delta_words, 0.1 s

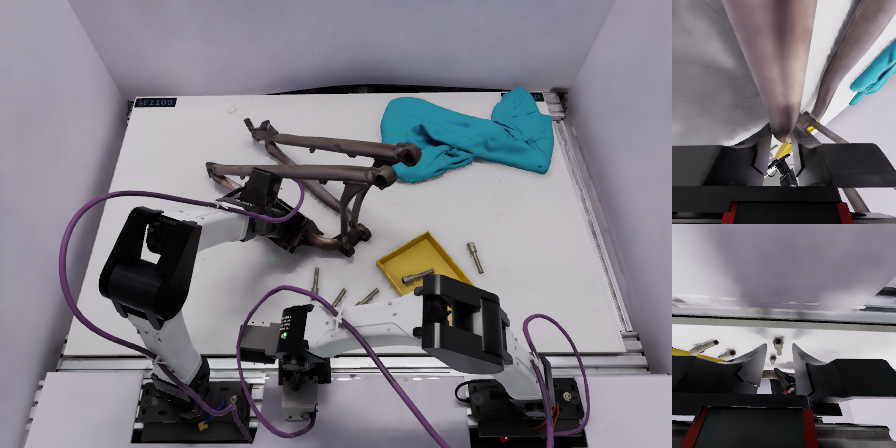R -78 929 287, -2 98 18, -100 -1 -6, 42. L -70 923 513, 43 83 35, 51 -55 66, 30. Camera 953, -2 86 51, 100 2 0

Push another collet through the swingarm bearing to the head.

R right 2 down 8 tipright 1 open 1 L right 0 close 30
